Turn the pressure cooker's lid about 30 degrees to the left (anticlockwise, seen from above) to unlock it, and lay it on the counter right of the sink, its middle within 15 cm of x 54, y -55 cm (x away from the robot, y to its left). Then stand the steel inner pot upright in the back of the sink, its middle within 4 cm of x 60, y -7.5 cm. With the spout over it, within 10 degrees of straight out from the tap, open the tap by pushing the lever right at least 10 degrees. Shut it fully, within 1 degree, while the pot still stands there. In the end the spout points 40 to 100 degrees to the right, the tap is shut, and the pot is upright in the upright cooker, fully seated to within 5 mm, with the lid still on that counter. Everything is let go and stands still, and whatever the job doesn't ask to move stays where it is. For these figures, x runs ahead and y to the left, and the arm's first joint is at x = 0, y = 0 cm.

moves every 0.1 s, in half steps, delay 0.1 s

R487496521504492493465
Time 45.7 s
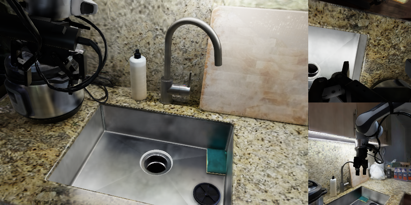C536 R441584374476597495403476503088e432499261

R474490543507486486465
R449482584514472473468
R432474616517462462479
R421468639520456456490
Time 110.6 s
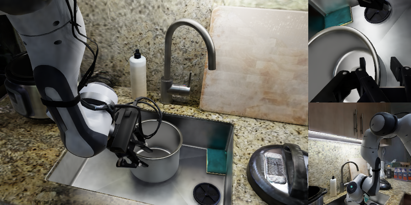C536 R496664398566574508472535410045e444514337

R503526515
R503522513
R504522511
R504522511
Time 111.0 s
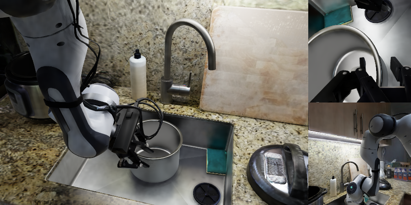C536 R496665399566575509472535410045e445516339

R504520509
R503516508
R500508504
R498502504
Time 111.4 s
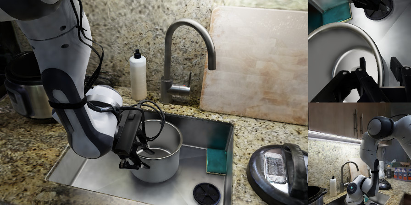C536 R496668400565576508472534410045e445517340

R497498501
R497494501
R498494499
R498494499
R498496499
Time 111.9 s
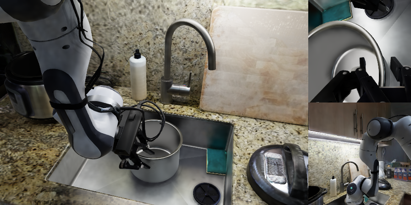C536 R496668400565576509472534410045e445518341

R499496497
R499496497
R499496497
R499496497
R499496497
R499496497
R499496497
R499496497
R499496497
R500496496
R500498496
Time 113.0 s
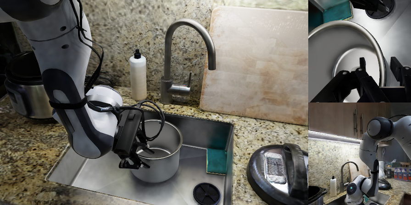C536 R496668400565576509472535410045e445518341

hold
hold
hold
hold
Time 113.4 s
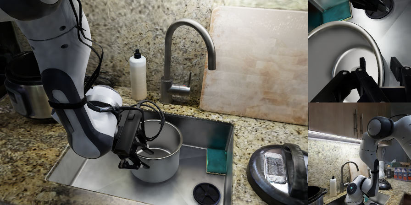C536 R496668400565576509472534410045e445517340

hold
R502500501501500498460
R502500501501500498460
R500500500501500498460
R500498500501500498469
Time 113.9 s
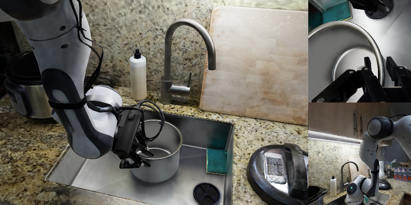C536 R496668400565576509472535411026e445517340

R502480501501500498480
R500464500500500500489
R500418500500500500489
R502376501501500498489
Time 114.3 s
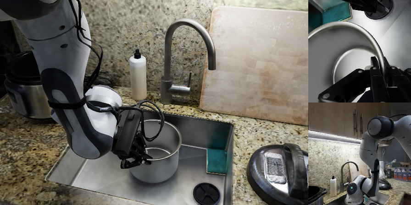C536 R496666399565576509472534410011e444515337

R501328498
R502298492
R497284485
R492280480
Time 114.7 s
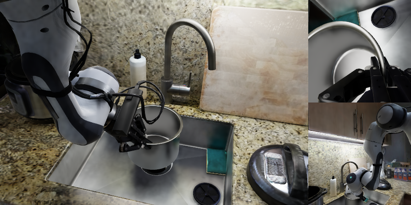C536 R496644401565576509472535411011e443505322

R476286481500496500490
R458292485500492500490
R435302496500488500490
R417310505500484500490
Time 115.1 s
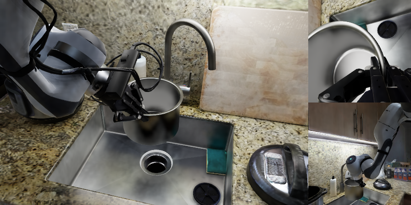C536 R492616400565576511474535410011e440497299

R396324515500480500490
R384336522500478500490
R373350530498476499490
R368356539498474499490
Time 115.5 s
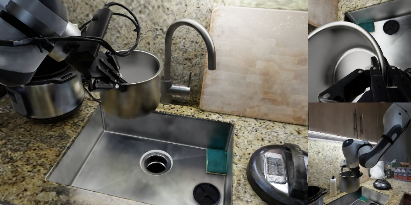C536 R478596402563576516481535408011e438495283

R362370556500474500490
R357384569500474500490
R352408584500474500490
R347426598497474501490
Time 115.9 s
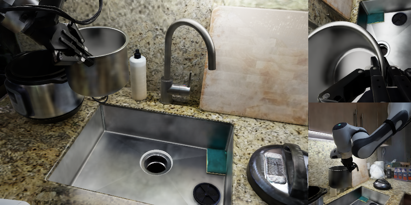C536 R454578409561575527496537407011e436495278

R345452612496474500490
R344470623496476500490
R346484626495478502490
R351492626495478502490
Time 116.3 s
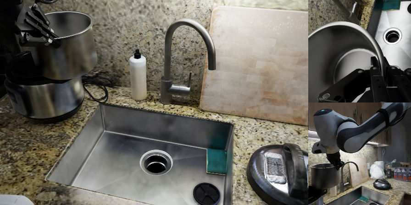C536 R431574421557574535509537407011e433495286

R370492616495482502490
R388488602495484502490
R418486582497490501490
R441482564497492501490
